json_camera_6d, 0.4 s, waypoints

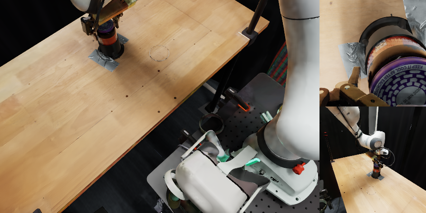R -196 -271 899, 1 46 89, -76 58 -29, 88. Camera 770, 0 -45 -89
{"arm": {"position": [-0.196, -0.271, 0.899], "rotation": [0.647, 0.675, -0.356, -0.763, 0.579, -0.288], "gripper": 0.088}}

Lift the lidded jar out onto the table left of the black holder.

{"arm": {"position": [-0.195, -0.270, 0.899], "rotation": [0.646, 0.675, -0.356, -0.763, 0.578, -0.289], "gripper": 0.045}}
